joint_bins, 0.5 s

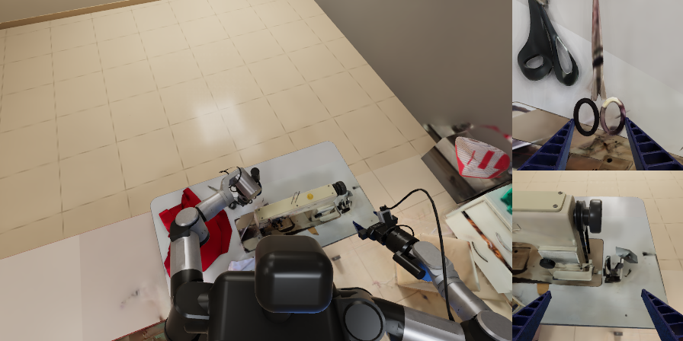R joints 66 -88 -37 -118 21 -14 6, 344 -411 258, 74 33 -58, 41 -91 0, 103. L joints -70 29 -57 -66 59 76 -10, 491 73 119, 22 -2 -98, 75 -64 18, 59. Camera 1 51 1290, 48 -1 -88, 0 -100 1

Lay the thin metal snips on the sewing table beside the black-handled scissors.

128 128 128 128 128 128 128 255 127 109 126 166 125 108 142 46
